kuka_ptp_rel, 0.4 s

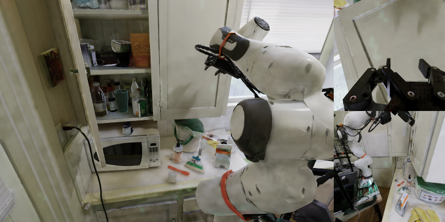R joints -48 -34 -10 -119 24 132 -3, 323 -423 656, 67 -40 -62, 72 54 43, 60. Camera -63 431 824, 58 -71 -41, -77 -63 0

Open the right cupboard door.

PTP_REL {A1 2.47, A2 0.34, A3 -6.57, A4 2.57, A5 4.66, A6 1.81, A7 -5.30}
